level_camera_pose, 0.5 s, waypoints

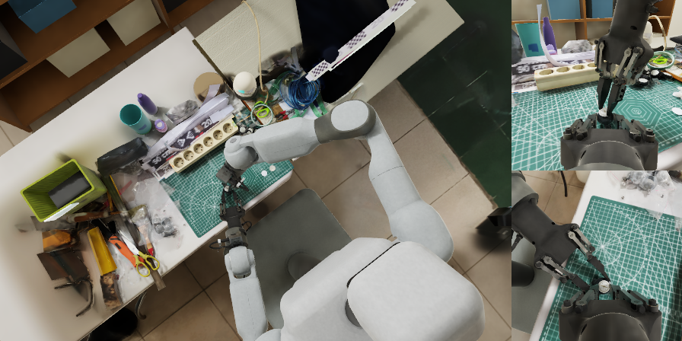R -104 1451 160, -18 95 -26, -81 0 58, 21. L -102 1466 153, -20 42 89, 98 0 22, 32. Camera 1481, 0 99 15, 100 0 0
R474863290482595474419500558021 L474866288480542589598500522032

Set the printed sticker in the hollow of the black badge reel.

R474864290482595474419501558017 L474866288480542589598500522028
